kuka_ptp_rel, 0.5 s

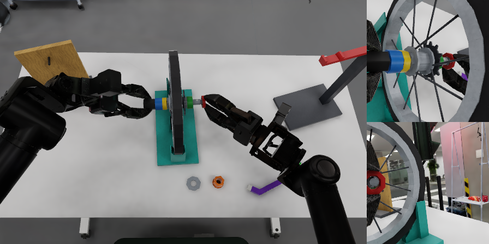R joints -15 -20 9 -80 -116 46 -7, 547 -50 161, 62 78 -10, -14 -2 -99, 33. L joints -38 44 -36 -95 6 19 -61, 535 113 163, 24 -71 -67, -96 -8 -27, 28. Camera 154 26 861, 43 -2 -90, 1 -100 3

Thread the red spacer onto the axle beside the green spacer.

R: PTP_REL {A1 -0.04, A2 -0.50, A3 3.00, A4 -1.16, A5 -0.77, A6 -3.06, A7 0.38}
R: GRIP(0.0)
L: GRIP(0.0)
